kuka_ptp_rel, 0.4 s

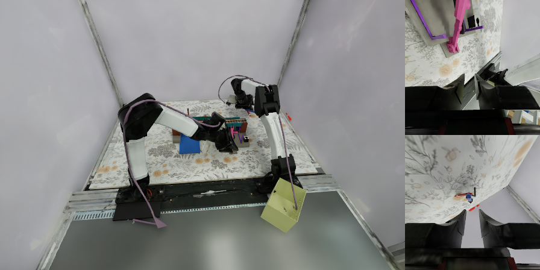R joints 9 146 131 -58 30 -64, 546 -329 65, 33 -44 -83, 84 -27 47, 33. L joints -63 101 55 6 6 -61, 168 -126 88, 26 -73 -63, -20 -68 71, 28. Camera -381 67 707, 73 -6 -69, -8 -100 0

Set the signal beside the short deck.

R: PTP_REL {A1 -0.30, A2 0.59, A3 0.02, A4 0.67, A5 -0.19, A6 -0.83}
R: GRIP(33.4)
L: GRIP(29.0)
